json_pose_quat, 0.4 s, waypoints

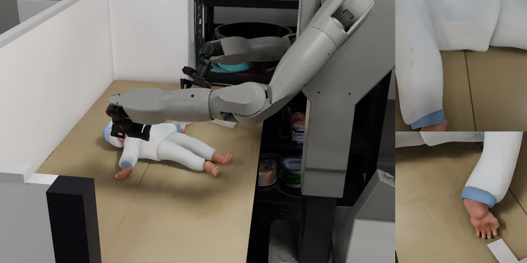R 545 -169 157, 32 51 -80, 85 -53 0, 89. L 682 228 158, -9 -60 -79, -99 15 0, 89. Base. Camera 213 1929 1010, 13 -89 -43, -99 -14 0
{"right": {"position": [0.545, -0.169, 0.157], "rotation": [0.156, -0.829, -0.460, -0.277], "gripper": 0.089}, "left": {"position": [0.682, 0.228, 0.158], "rotation": [0.243, 0.619, -0.717, 0.209], "gripper": 0.089}, "base": [0.000, 0.000, 0.000]}

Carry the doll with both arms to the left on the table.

{"right": {"rotation": [0.156, -0.832, -0.454, -0.279]}, "left": {"rotation": [0.243, 0.625, -0.712, 0.211]}, "base": [0.019, 0.009, 0.000]}
